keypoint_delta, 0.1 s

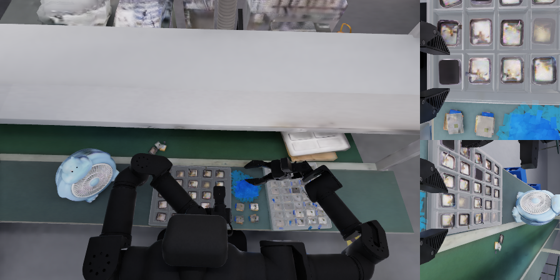R 183 1023 291, -88 47 2, 2 0 100, 55. L 59 1104 99, 0 100 0, 100 0 -4, 52. Camera 1157, 1 91 41, 100 -1 0

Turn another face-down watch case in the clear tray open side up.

R500500500500500496500499505 L501506500494501502503500500
